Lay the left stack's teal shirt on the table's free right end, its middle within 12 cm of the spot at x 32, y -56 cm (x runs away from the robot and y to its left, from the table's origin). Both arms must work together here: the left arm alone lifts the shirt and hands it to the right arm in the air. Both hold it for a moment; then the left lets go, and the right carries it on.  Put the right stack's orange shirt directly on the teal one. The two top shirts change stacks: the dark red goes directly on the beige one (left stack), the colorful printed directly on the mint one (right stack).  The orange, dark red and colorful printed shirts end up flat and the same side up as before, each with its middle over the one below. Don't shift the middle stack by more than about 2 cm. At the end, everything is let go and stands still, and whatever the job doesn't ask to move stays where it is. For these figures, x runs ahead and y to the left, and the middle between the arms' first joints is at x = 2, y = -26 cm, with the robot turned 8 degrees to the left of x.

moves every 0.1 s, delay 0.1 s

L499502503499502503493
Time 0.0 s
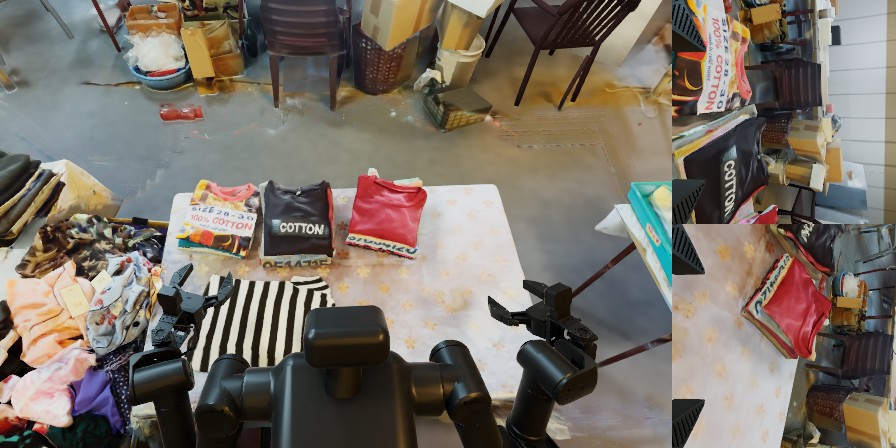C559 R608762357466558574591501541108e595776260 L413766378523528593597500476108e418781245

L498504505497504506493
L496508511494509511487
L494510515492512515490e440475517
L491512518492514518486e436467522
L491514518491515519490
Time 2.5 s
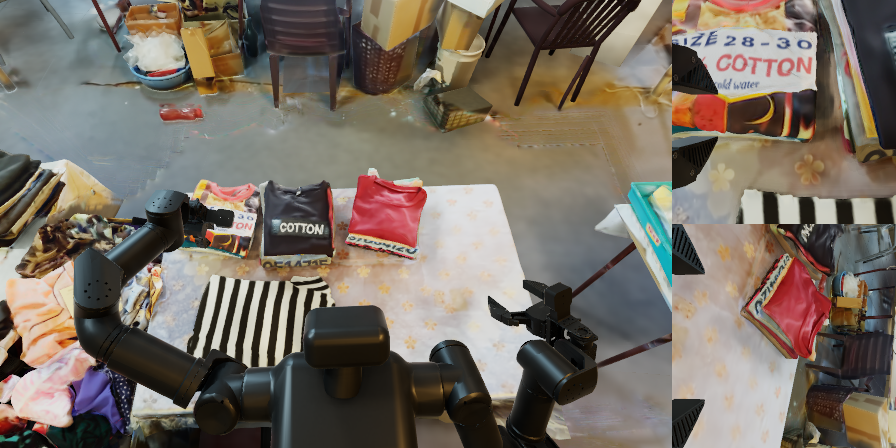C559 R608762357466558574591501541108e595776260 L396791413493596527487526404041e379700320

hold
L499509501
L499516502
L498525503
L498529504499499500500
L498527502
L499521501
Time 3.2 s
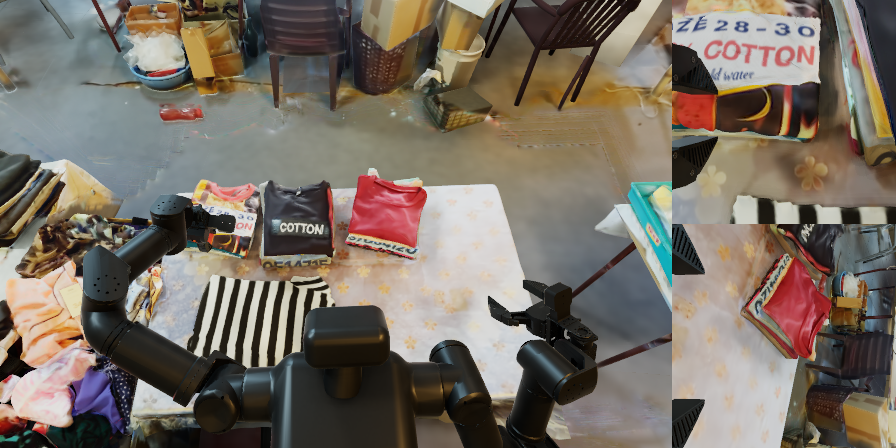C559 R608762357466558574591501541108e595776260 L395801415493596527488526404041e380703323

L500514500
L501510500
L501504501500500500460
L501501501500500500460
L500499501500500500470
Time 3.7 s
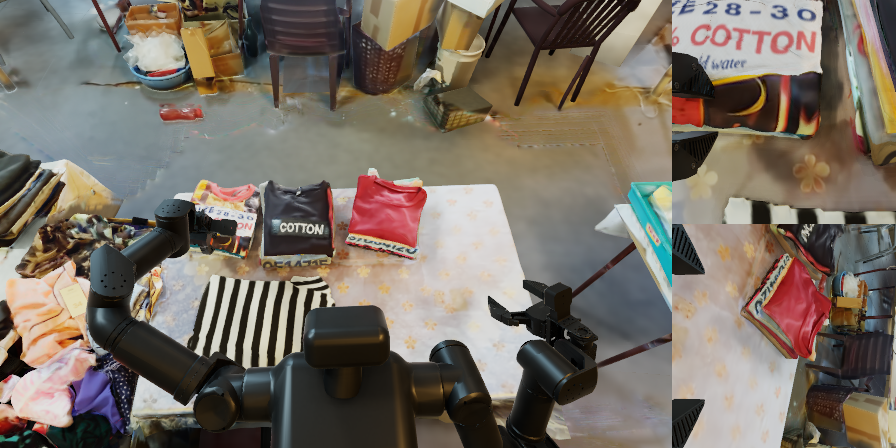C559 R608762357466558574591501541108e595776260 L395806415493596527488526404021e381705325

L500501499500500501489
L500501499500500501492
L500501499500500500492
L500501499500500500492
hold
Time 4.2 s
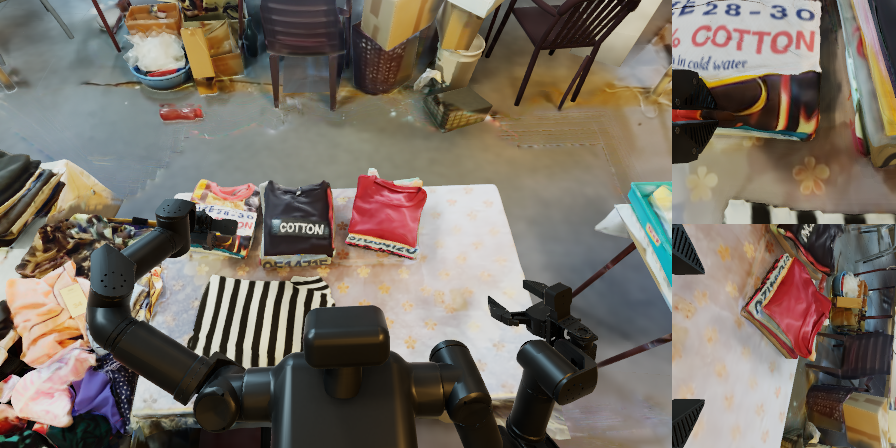C559 R608762357466558574591501541108e595776260 L395806415493596527488526404010e381705325

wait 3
L500496499500500499492
L500492499500500497492
L499481500500500495492
L499472502502500493492
L498459507505500494492
L497453509506500495492
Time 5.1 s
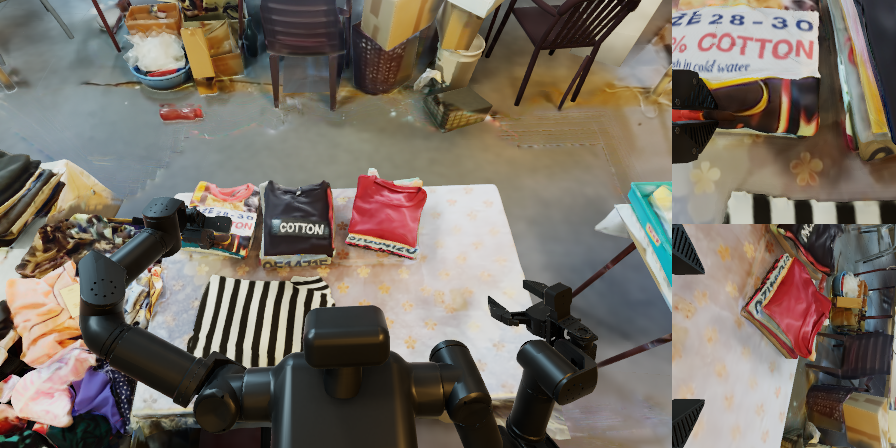C559 R608762357466558574591501541108e595776260 L395799413500596527489527404010e378704321

L498443514508500497492
L498438516509500498492
L499434517510500499492
L498434516510500499492
L499434515509500499492
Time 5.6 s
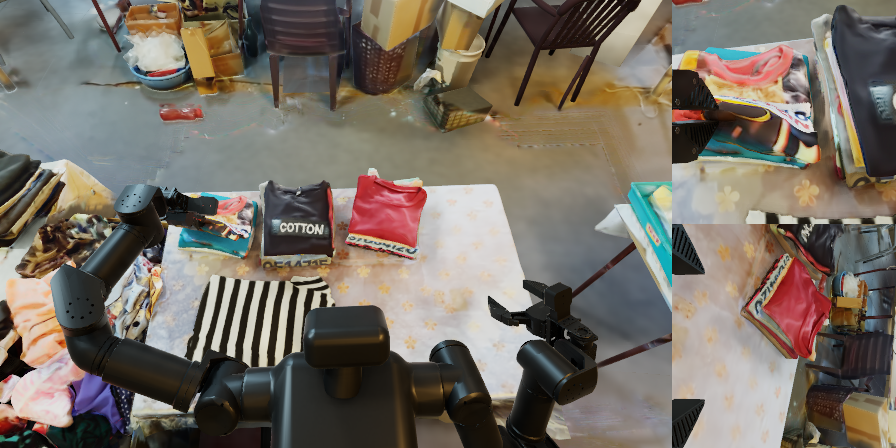C559 R608762357466558574591501541108e595776260 L394776418504593537491537408010e375701313

L499434514509500499492
L499434510509500499492
L499435506508500499492
L499441496506501499492
L499446488505502500492
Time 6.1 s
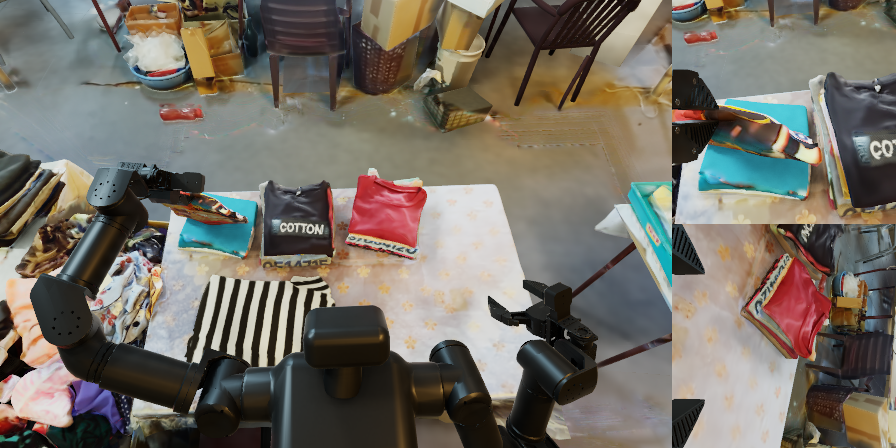C559 R608762357466558574591501541108e595776260 L393746422505588548491548413009e375696309

L501458475504508500492
L503468465503514500492
L504482454502521500492
L506488448501525500492
L509494446501526499492
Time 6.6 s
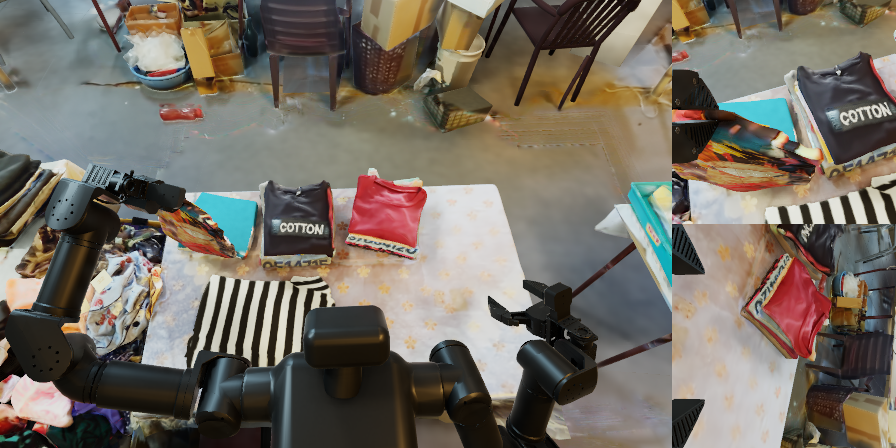C559 R608762357466558574591501541108e595776260 L394730403517587547470550419009e370702298

L514495448501526499492
L522499453501524500492
L529500457502523500492
L539502461502522500492
L545504466502521499492
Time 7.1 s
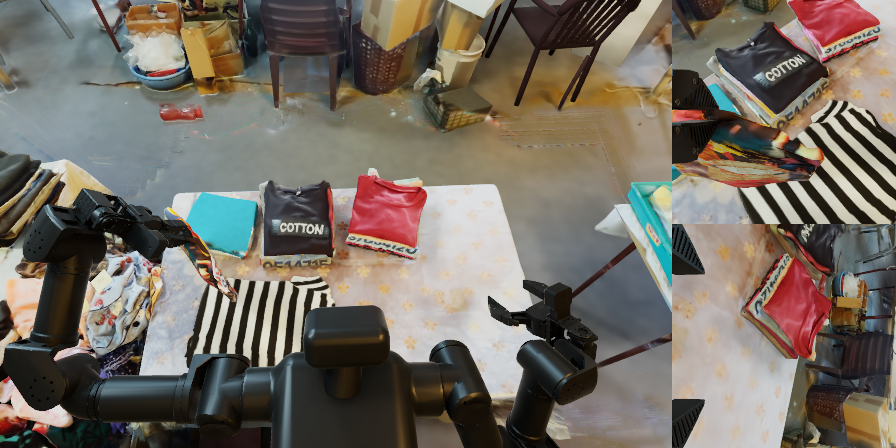C559 R608762357466558574591501541108e595776260 L405732378536587534438550439009e366714291

L552506468502521499492
L555508470501520499492
L557510471501520500492
L557510472501520500492
L555511474501520500492
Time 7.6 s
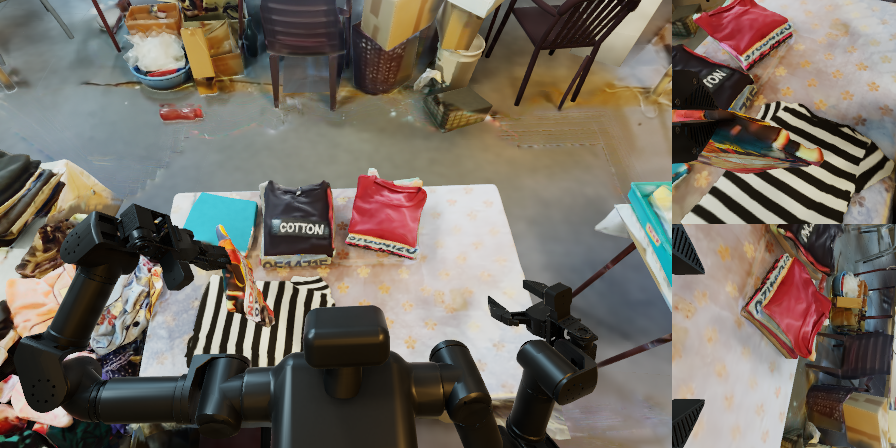C559 R608762357466558574591501541108e595776260 L433736362548585520422552466009e367715291

L552513477501519500492
L547515484500516499492
L544516489500514498492
L539518494500511498492
L536520496500510498492
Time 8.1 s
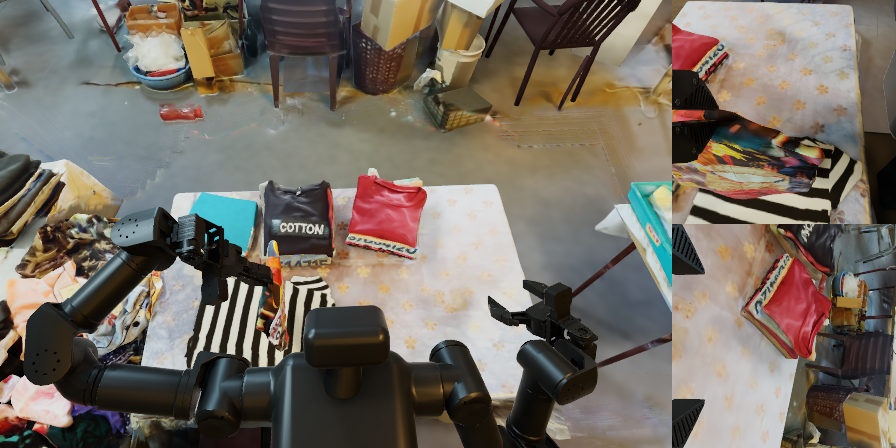C559 R608762357466558574591501541108e595776260 L458743353555583506417555490009e369704299

L526521499500508498492
L517523499500507499492
L499524500500504499492
L485524501500501498492
L471523502
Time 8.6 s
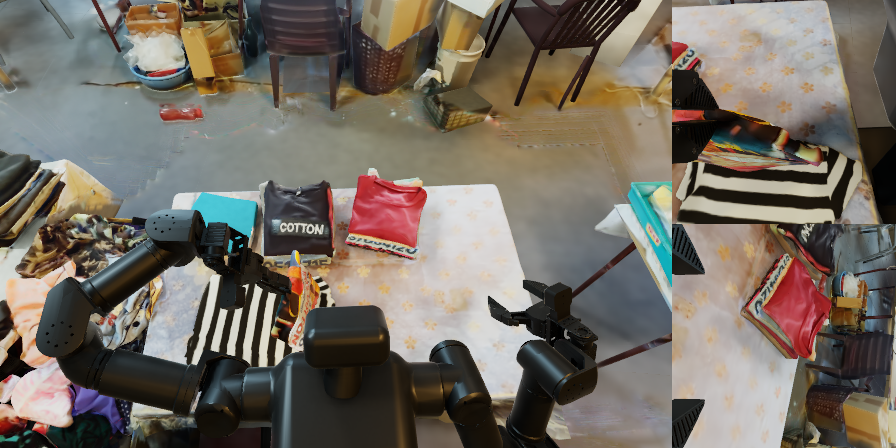C559 R608762357466558574591501541108e595776260 L466755352558582500418558500009e372701306

L462523501
L457526502500500501492
L455529502
L454531502500499503492
L454532502500498505492
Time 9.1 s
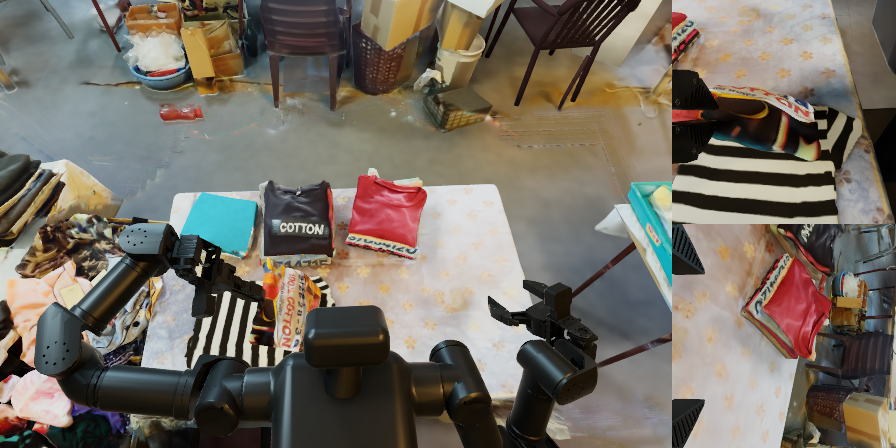C559 R608762357466558574591501541108e595776260 L445769352557582499418557501009e368713298

L454531502500499506492
L452531502500499507492
L453532502500499507492
L455533501500499506492
L461536500500499507492
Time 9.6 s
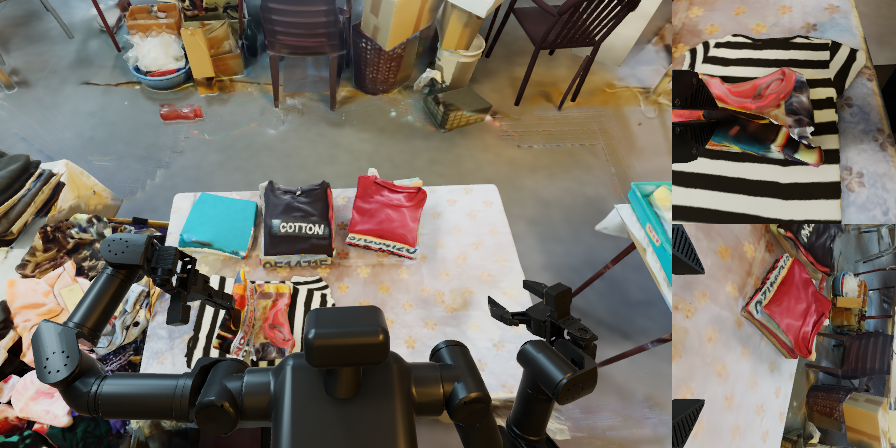C559 R608762357466558574591501541108e595776260 L421787352546589500411546500009e367719294

L468537502500499508492
L479536501500500507492
L487536501500500507492
L495531500500500506492
L500526499500500504492
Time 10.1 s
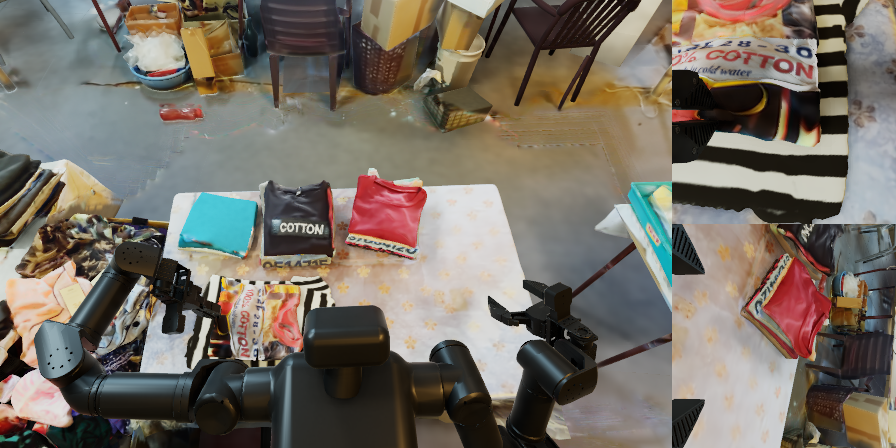C559 R608762357466558574591501541108e595776260 L409804353535594501406535499009e367720295

L501518500500500503492
L501511500
L501504501
hold
L500499502
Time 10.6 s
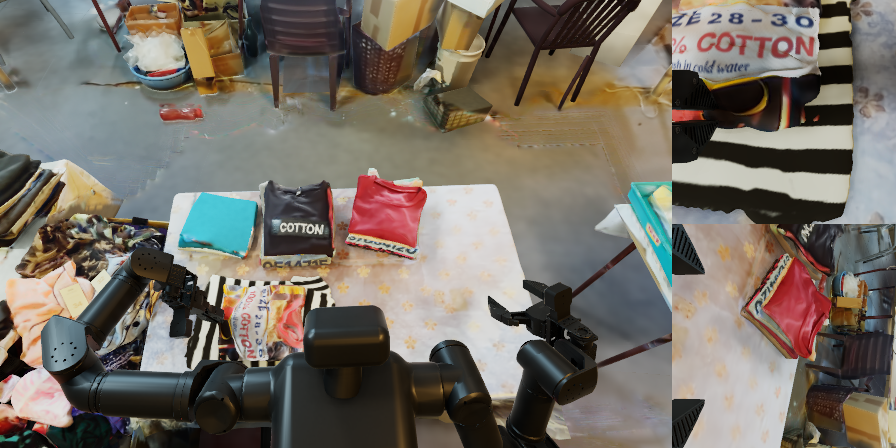C559 R608762357466558574591501541108e595776260 L409813352531595500405531499009e367721296

L500499502
L500499502
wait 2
L500499501500500500532
L499499501500500500532
L499498501500500500527
L499498500500500500511
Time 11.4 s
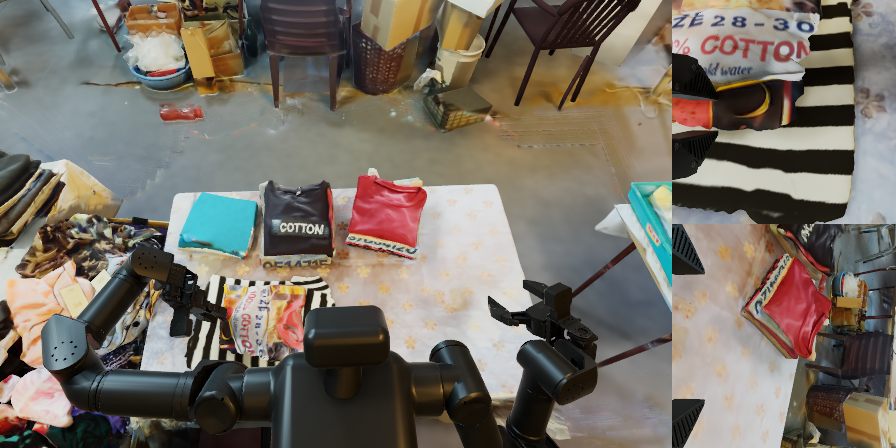C559 R608762357466558574591501541108e595776260 L409813352531595500405531499033e367720296

L500490500
L500482501
L498475507501498500500
L496471511501495501500
L493477521501487501500
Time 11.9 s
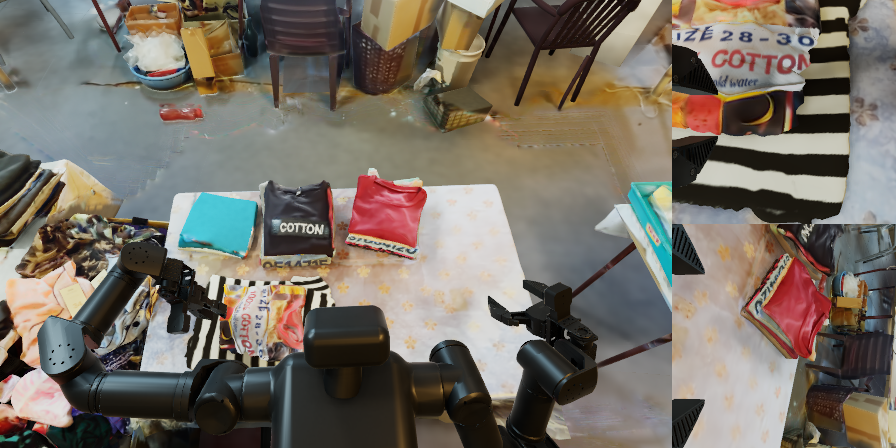C559 R608762357466558574591501541108e595776260 L409805353531595500405531497040e367720296

L492485529501481501500
L489494535501477502500
L489498538501475503500
L488500539501474503500
L489501538500474502500
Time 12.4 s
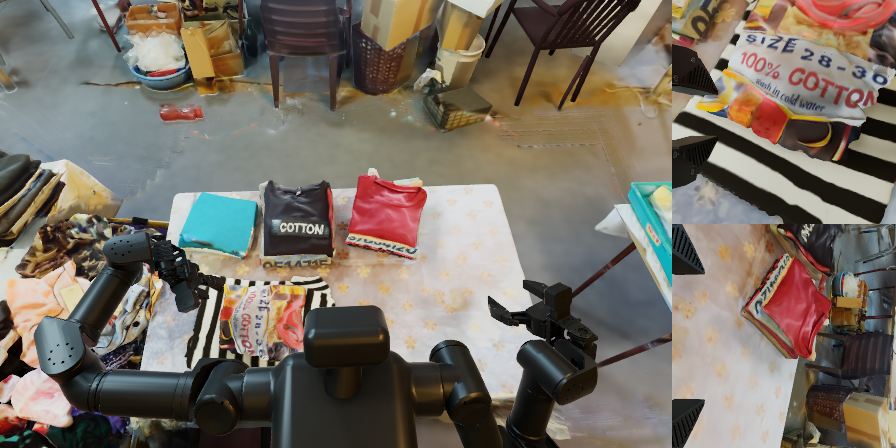C559 R608762357466558574591501541108e595776260 L405799371525596514412528462040e367718297

L489501538500474502500
L488502538500474503500
L489502538500474503500
L490502537500474503500
L490502537500474503500
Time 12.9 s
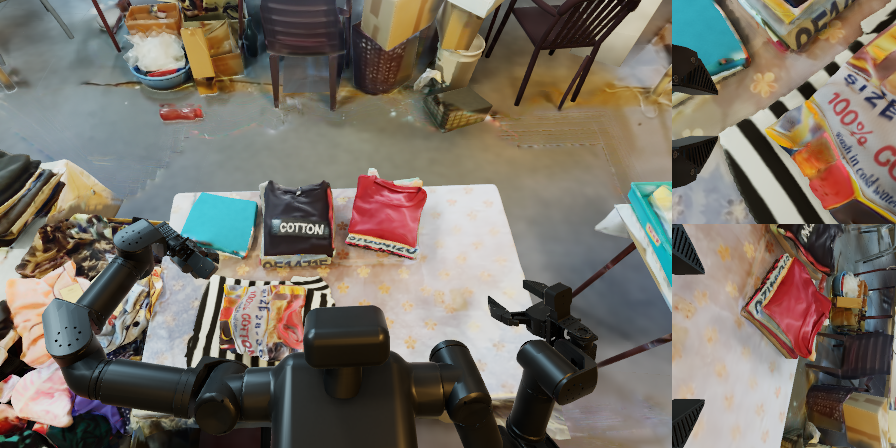C559 R608762357466558574591501541108e595776260 L399799392512596524439526425040e369714304

L491501538501475502500
L490501537501476502500
L489502536500477503500
L493501527500483502500
L495501518501489501500
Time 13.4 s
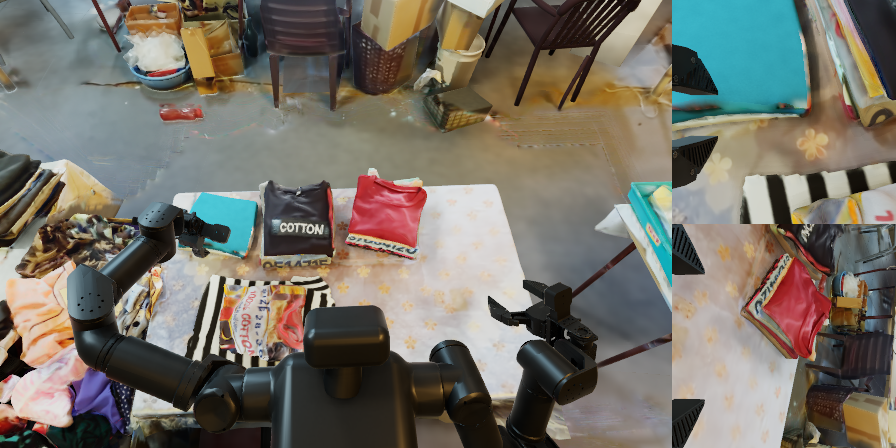C559 R608762357466558574591501541108e595776260 L394799411497596527476526406040e375708317

L496501507500494501500
L499500502
hold
hold
hold
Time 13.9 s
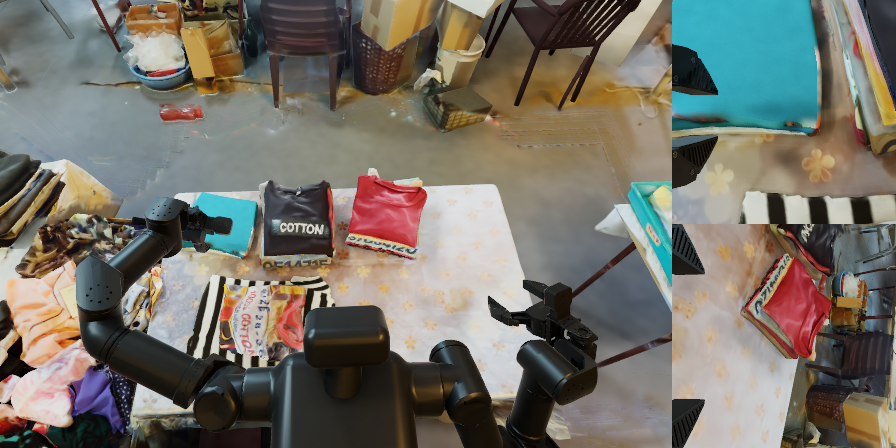C559 R608762357466558574591501541108e596776260 L393799414494596527483526405040e377708320

R498499502500499500500e501500502
R491496509502496501500e503501507
R481492519504492501500e507502515
R471487527505488501500e511502523
R461482532507485501500e514501531
R452477535508482501500e516500537
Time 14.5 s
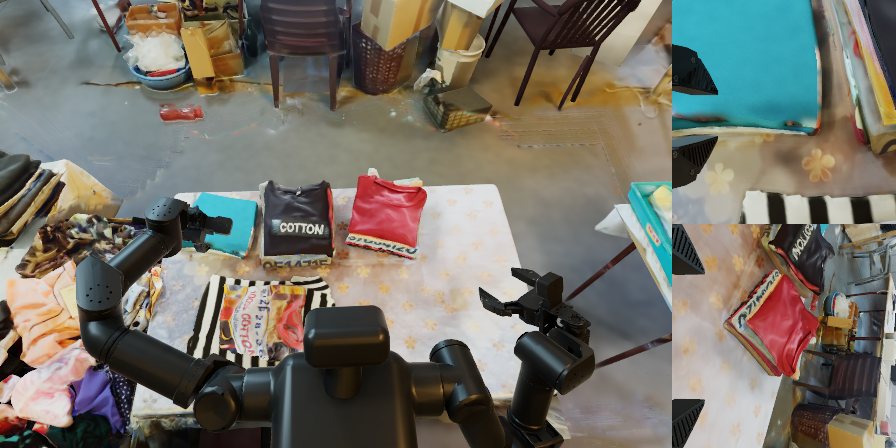C559 R599759365456553572585500552108e599776267 L393799414494596527483526405040e377708320

R444472535508479501500e518497544
R437469532509476500500e520492548
R432467527509475498500e520487550
R430468519507475496500e522481552
R430469511506475495500e522474552
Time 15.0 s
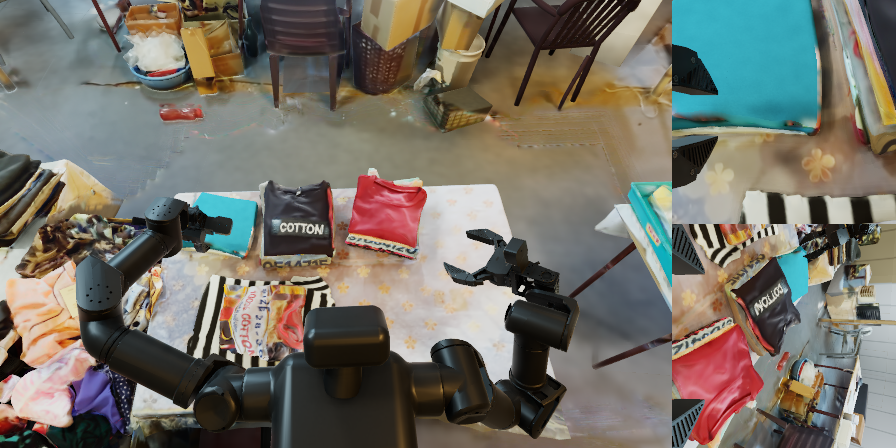C559 R568745381430544556559491580108e608773288 L393799414494596527483526405040e377707320

R432474504505475493500e521469549
R438480497504477492500e520463544
R445487491502480490500e520458539
R455494488499483489500e519454533
R465500487498486489500e518451526
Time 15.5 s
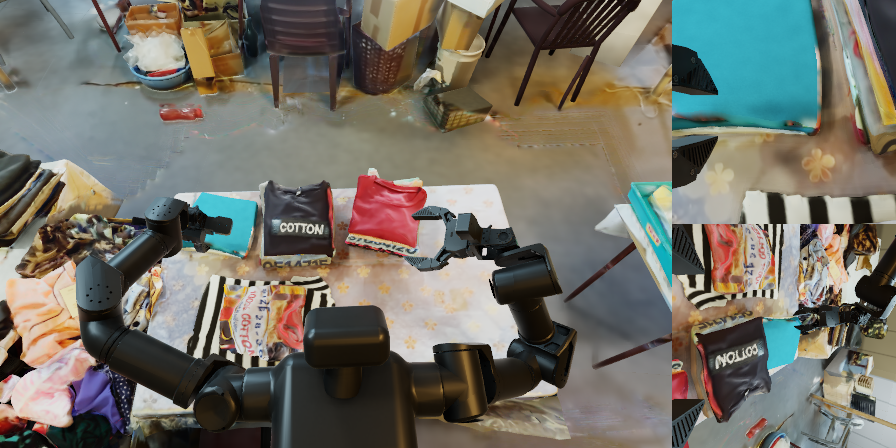C559 R536735380419552528521481596108e618756310 L393799414494596527483526405040e377707320

R476504488497490489500e517450517
R486508489495494489500e515450510
R497510491494497490500e514451503
R505510494493501491500e513454495
R511509497492505493500e511458490
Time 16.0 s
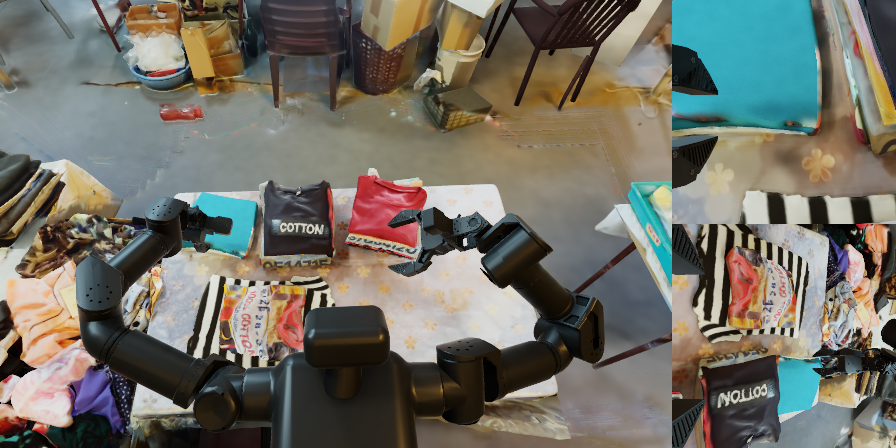C559 R527739373427567512505488599108e626732316 L393799414494596527483526405040e377707320

R516507499493507494500e510463485
R519505500494508496500e509469481
R520503501494510498500e508474479
R520501502494510500500e506479479
R519500503495510501500e505483480
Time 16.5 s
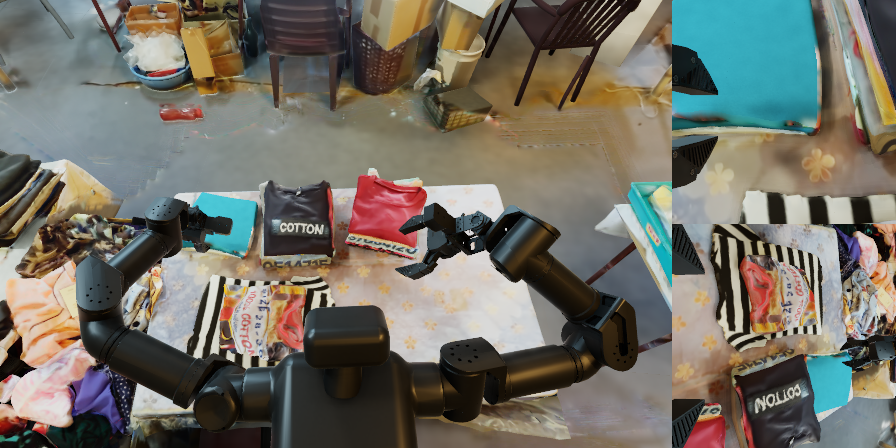C559 R534742372433573511517500599108e631716308 L393799414494596527483526405040e377707320

R517499503496509501500e504487482
R514499502497508501500e503491486
R510498502498506501500e502494489
R507499501499503501500e501497494
R503499501e500499497
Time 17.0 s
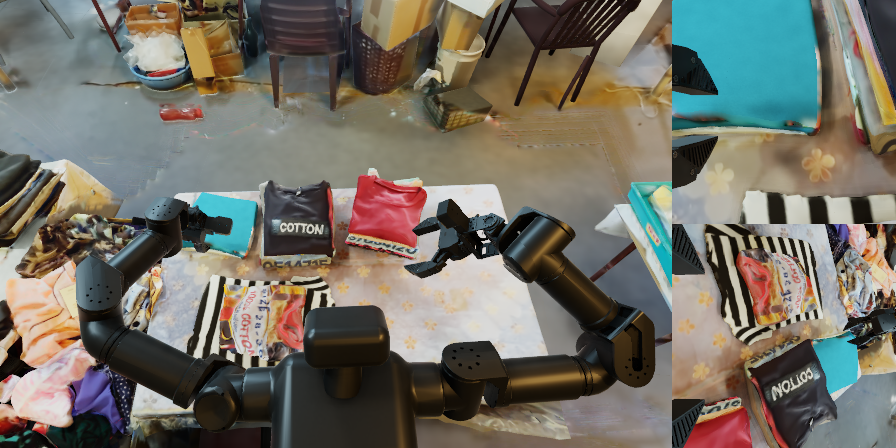C559 R541742373433573516529507595108e632710301 L393799414494596527483526405040e377707320

hold
hold
hold
hold
L500508501
L500515501
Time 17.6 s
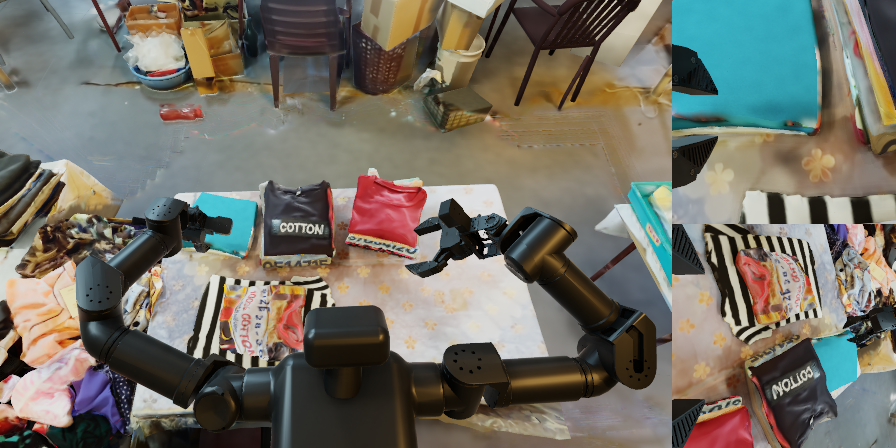C559 R541742373433572516530507595108e632710300 L393800414494596527483526405040e377708321

L500523500
L500527501500501500500
L500525500
L499521499
L499514499
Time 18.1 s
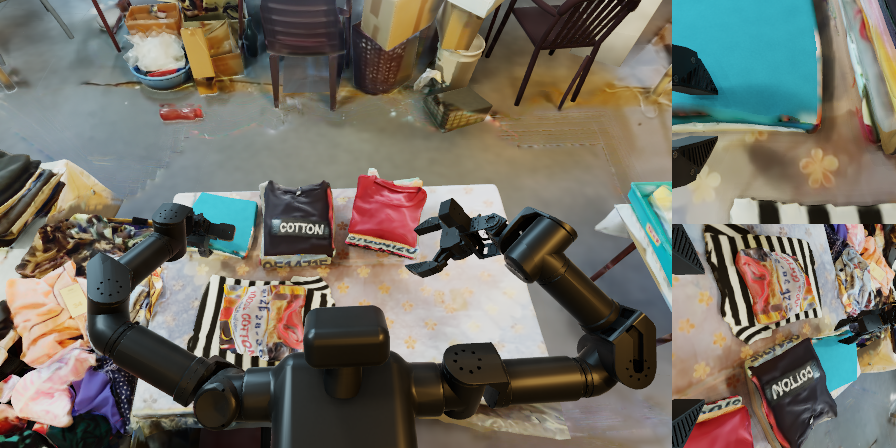C559 R541742373433572516530507595108e632710300 L393810415494596527482526405040e379711324

L500510499
L500505500500500500461
L500502500500501500461
L500503497499500500470
L499504496499500500488
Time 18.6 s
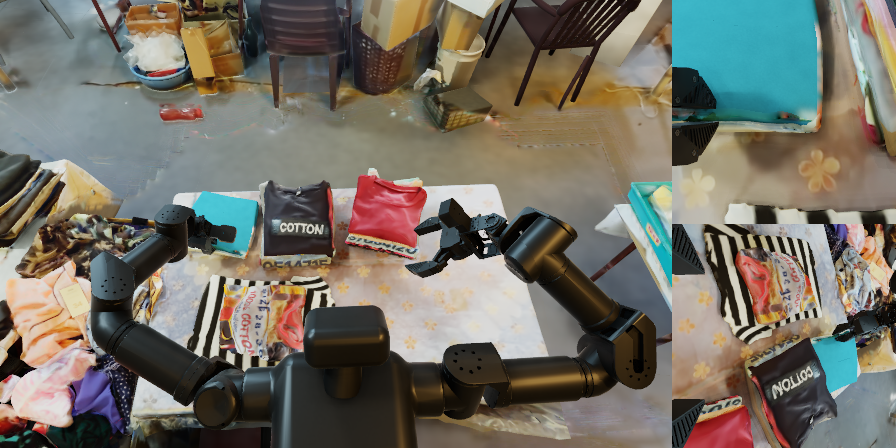C559 R541742373433572516530507595108e632710300 L393813415494596528482526405011e379712325

L499503497499500500492
L499503497499500500492
L499503497499500500492
L499503497
L499502498
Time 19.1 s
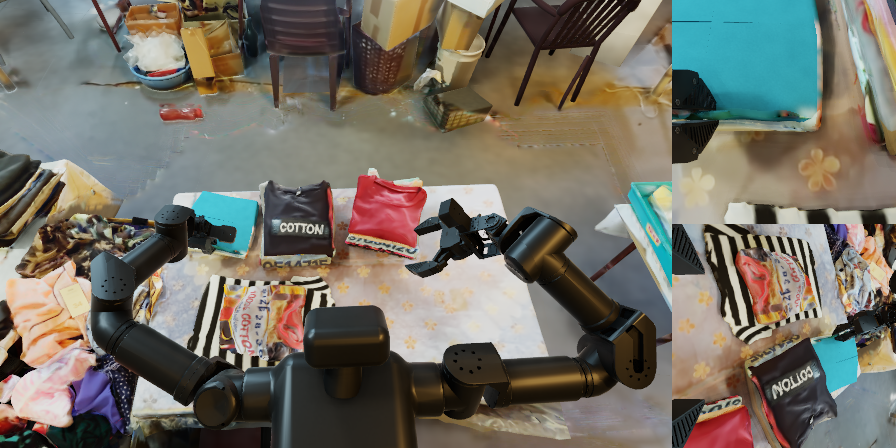C559 R541742373433572516530507595108e632710300 L393813415494596528482526405009e379712325

L500502498
L500502498
L500502498
L500501499
L500501499
L500502498
L500502498
L500501499
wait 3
R499502500501501502500 L499497498500500498492
R498503500502502504500 L499493498
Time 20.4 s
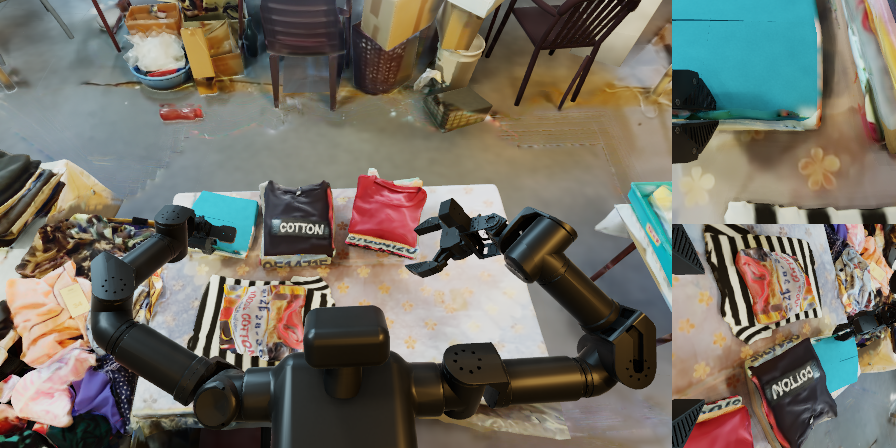C559 R541741373432572517530506595108e632710298 L393813415494596527482526405009e379712325

R498509498504505506500 L498482498500500495492
R496513497505506509500 L499472501501500492492
R496517495505507511500 L496458509504499493492
R495517496506508512500 L496449513506500495492
R495517495506508512500 L498439518507500497492
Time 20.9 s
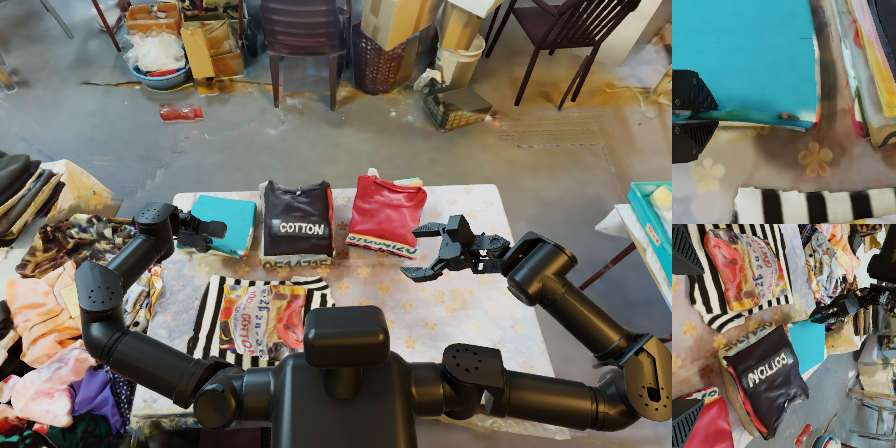C559 R538744374424557531538501592108e632704281 L392803413503596526484527405010e376711320

R495516495506507512500 L497434521508500498492
R494516495507507512500 L499431523510500498492
R493515495507507513500 L498432522511499498492
R492516494505507514500 L500433517510500498492
R493516495505507513500 L500433513509500498492
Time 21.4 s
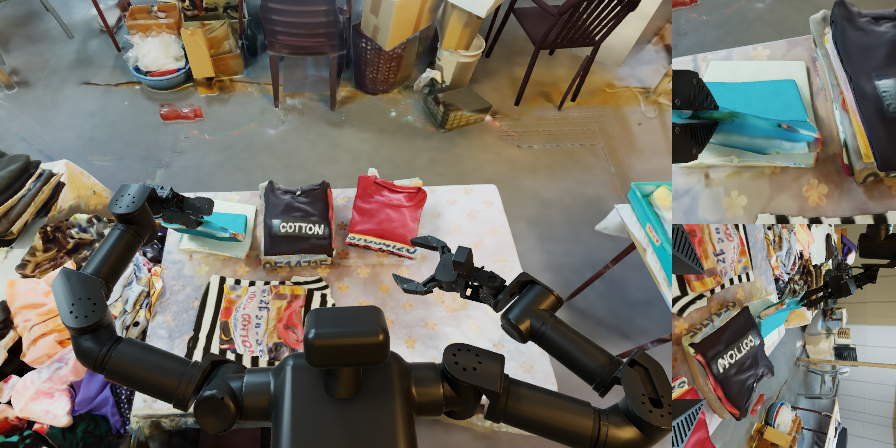C559 R535749374419536547549496587108e631703270 L391777420506593536485537408010e375706315

R492516495506507513500 L499434507507500499492
R492516496506507513500 L499435503505500499492
R492517495505506513500 L501437499505500499492
R493515496505505512500 L503439497505500500492
R495513496503504509500 L515448495504502500492
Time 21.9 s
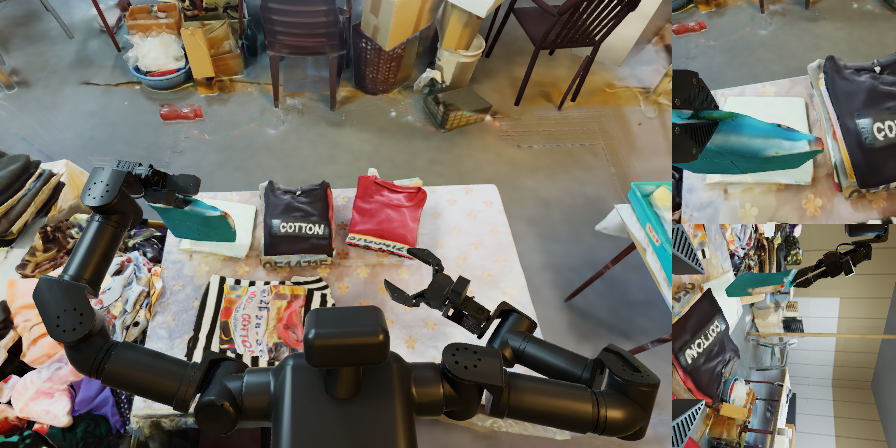C559 R532755373422507562562497579108e633712278 L391747420507590543486543411010e375699312

R496510497502502506500 L526456494504504500492
R497505498501501503500 L543469492503507500492
R498503499 L554478491502508500492
L563486489501509500492
L566489489501510500492
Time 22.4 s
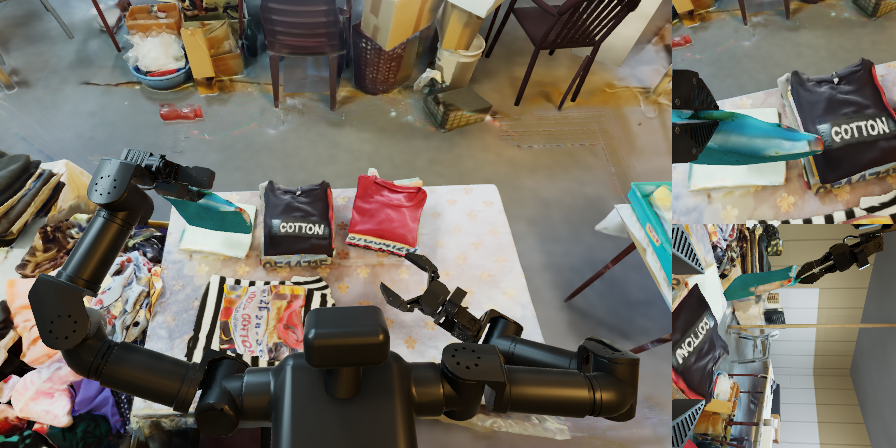C559 R531758373424500565565500576108e634718286 L406734416511589544480545413010e376695310

L568491489502510501492
L567491489502510501492
L568491488501510500492
L567492488501510500492
L567493488501510501492
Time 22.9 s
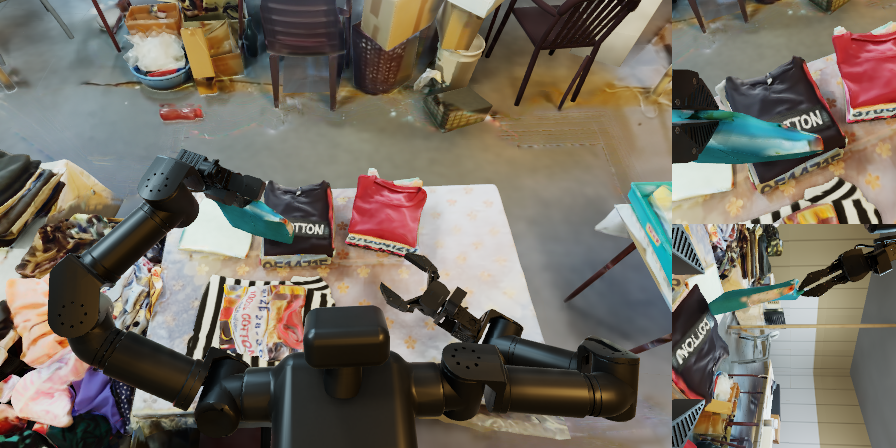C559 R531758373424500565565500576108e634718286 L439732410518590541466544417010e381687315

L567492488501510501492
L567492488501510500492
L567492489501510500492
L564493489502509500492
L561492490502508500492
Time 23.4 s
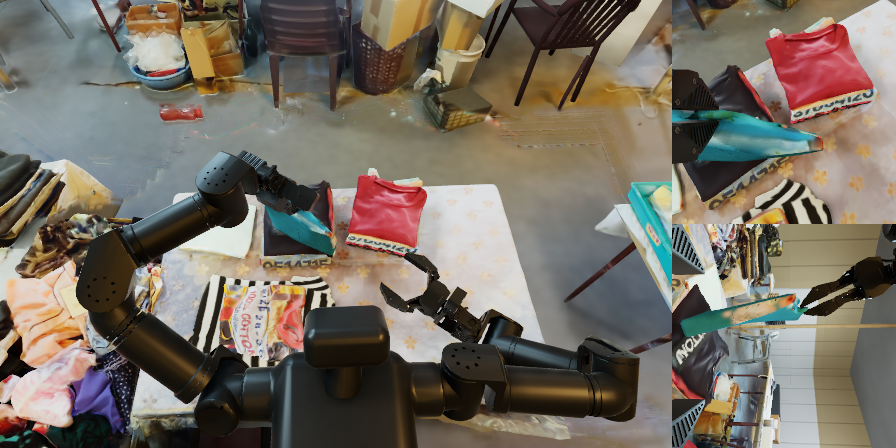C559 R530758373424500564564500576108e634718286 L475731402524590536451543424010e395678326

L549493492501507500492
L541493494501506499492
L532493496501504499492
L529493496502504499492
L521493498502503499492
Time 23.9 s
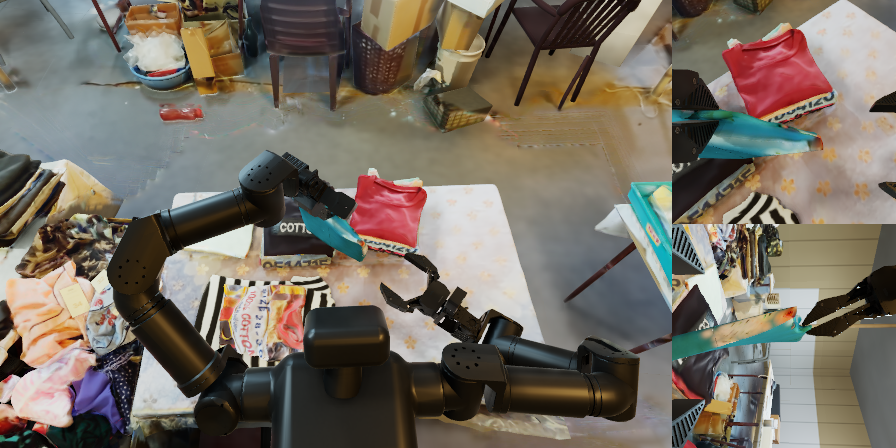C559 R530758373424500564564500576108e634718286 L496731398527591533443542429010e408674332

L515494499
L508494500
L505494501
L503494501
L503494501
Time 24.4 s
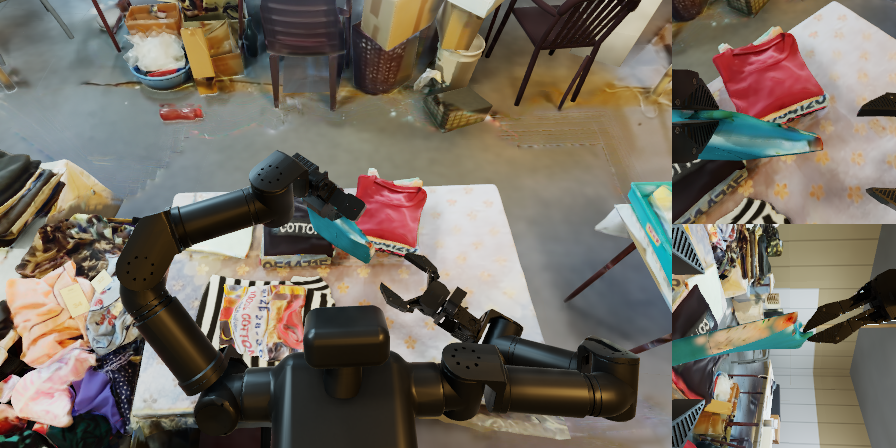C559 R530758373424500564564500576108e634718286 L500730398527591533442542430010e411673334

L503494501
L503494501
L502495500
L501497500
hold
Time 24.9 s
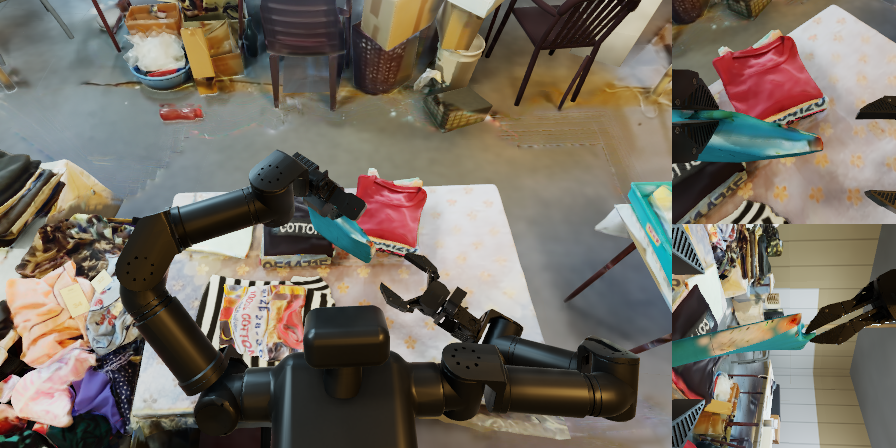C559 R530758373424500564564500576108e634718286 L501729398528590533442543431010e411673334

hold
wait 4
R494500505
R488500510
R479499518
R473498523
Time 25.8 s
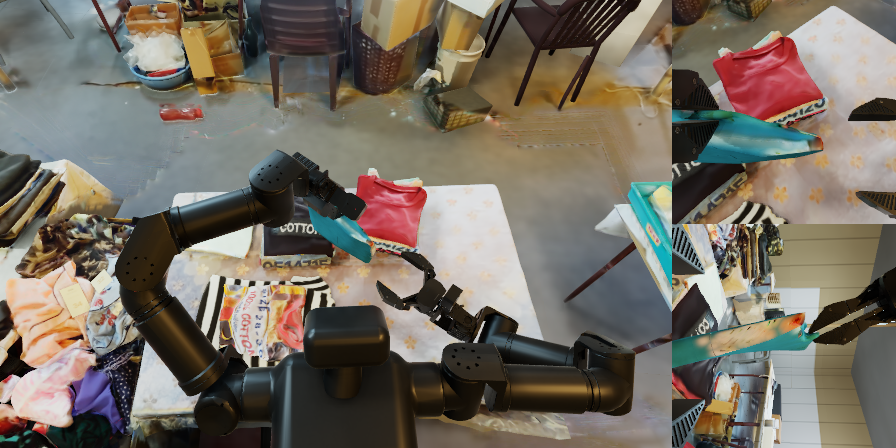C559 R527759375424500565565500576108e633720290 L501729398528590534442544431010e411673333

R471497524501499500493
R473497523501499500493
R481498517501500500494
R488498510
R496500505500500500460
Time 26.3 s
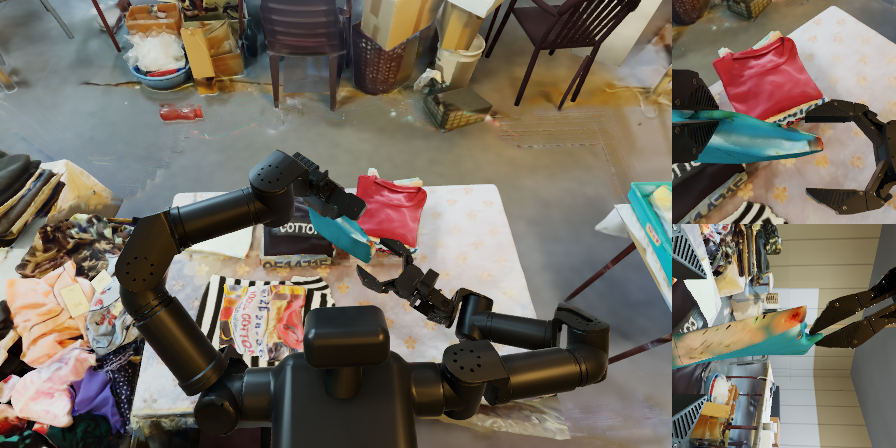C559 R515758385423500564564500577101e631726305 L501729398528590534442544431010e411673333

R500500503500500500460
R501500503500500499460
R501499502500500500460
R501498502500500500460
R501500501500500500460
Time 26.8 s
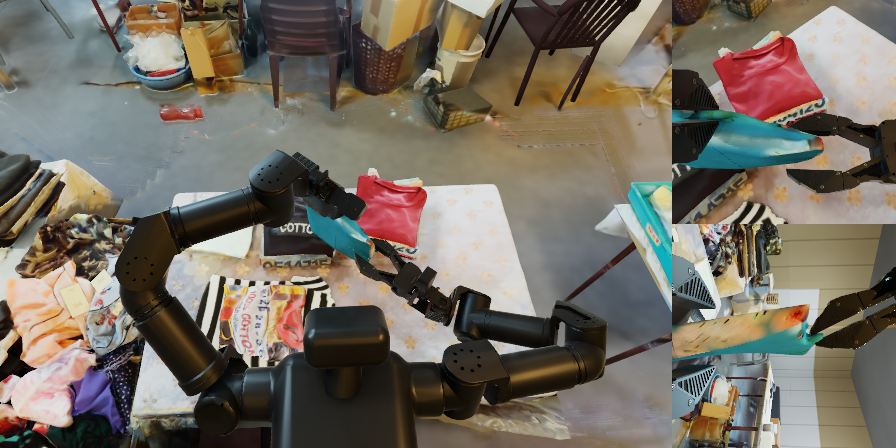C559 R514758386423500564564500577048e631727306 L501729398528590534442544431010e411673333

R501500501500500499460
R501500501500500500473
R501500501500501500482
R500500501500501500482
R500501500500500500482
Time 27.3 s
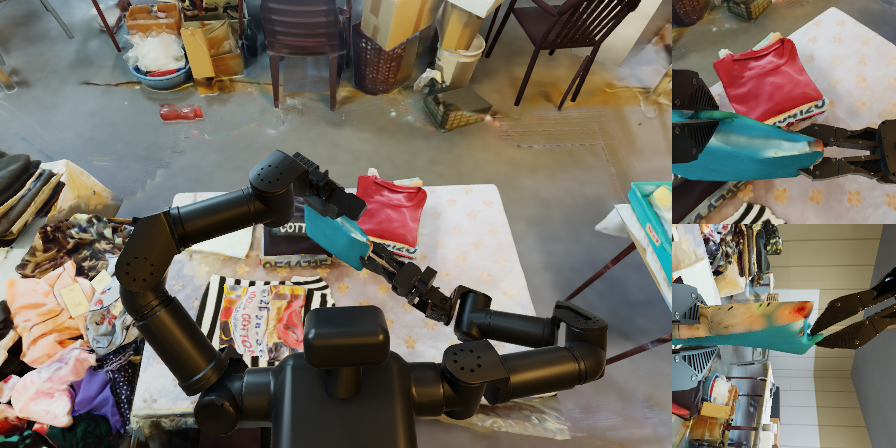C559 R514758386423500564564500577020e631727306 L501729398528590534442544431010e411673333

hold
hold
hold
hold
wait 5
L500500500500500500532
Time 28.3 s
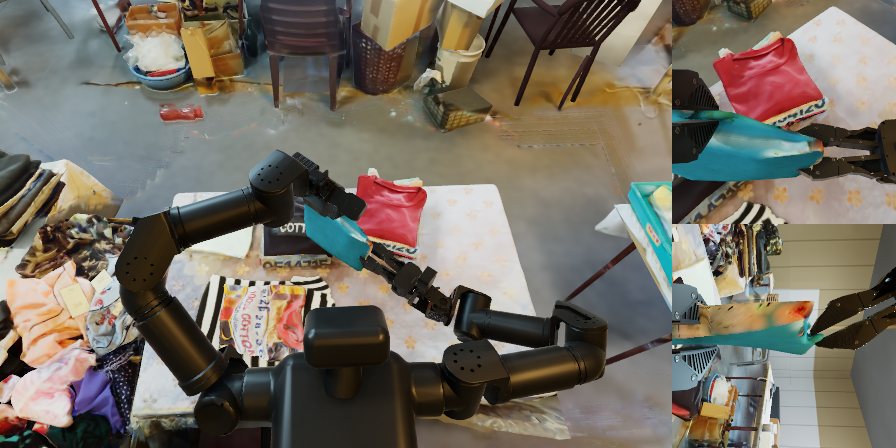C559 R514758386423500564564500577020e631727306 L501729398528590534442544431010e411673333

L500500500500500500532
L500499500500500500526
R498498498 L500498500500500500511
R498498498 L499496499
R499498499 L498493498
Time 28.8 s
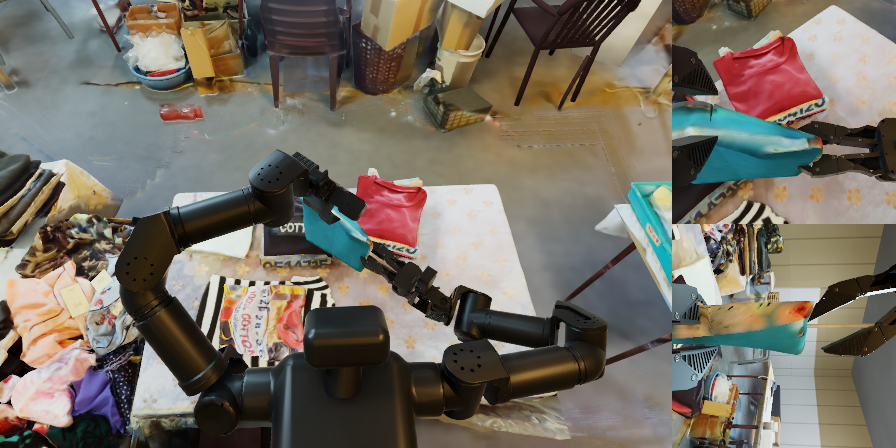C559 R515759386424500564564500576019e631727306 L501729398528590533442543431040e410673333

R501499499501500499490 L494484494
R504499500502501498490 L490476490
R512499499507503493490 L481476484501496495500
R520499499512504489490 L473481480500492491500
R529498499516506485490 L462494476499487487500
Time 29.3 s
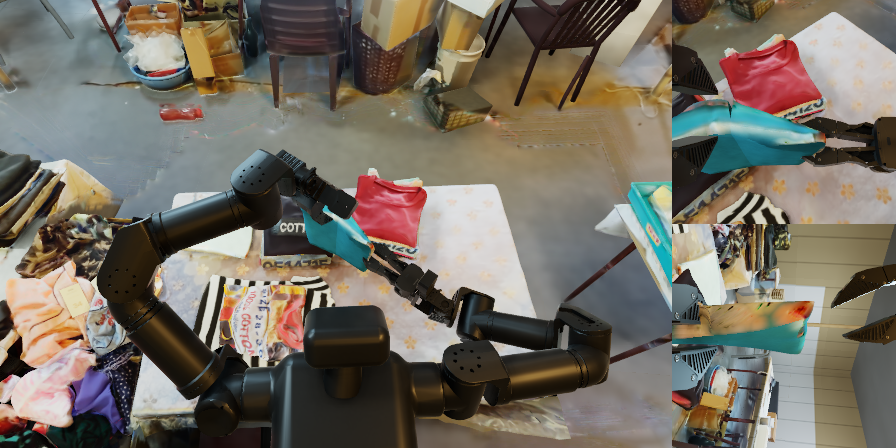C559 R517759385424501565565493575019e631726304 L496722393529590533445544429040e406671329

R534499499518507482490 L456504473499484484500
R537501497518507481490 L451512470499483483500
R538503496518507481490 L450513469499482482500
R541508494518507481490 L452515471498482482500
R543511492517507480490 L456516473499482482500
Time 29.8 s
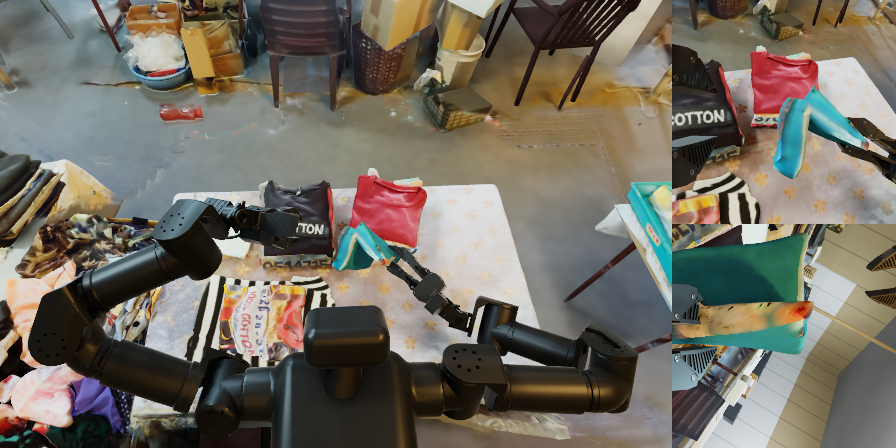C559 R535759383433501574562447557019e634718288 L471724379545579542488552416040e377691306

R546518489515507478490 L464518477499483482509
R548521486514506477490 L471519481499484481509
R551526483514506477490 L480520487499487479520
R553528481514506477490 L486522490500490477516
R553531480513506476490 L494526492500492475524
